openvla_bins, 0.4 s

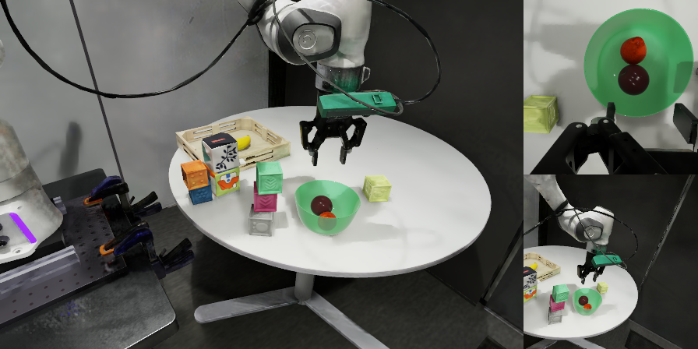R 152 -31 718, 1 85 53, -99 7 -8, 62. Camera 521, 0 -85 -53

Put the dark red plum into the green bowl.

128 129 128 128 128 128 180
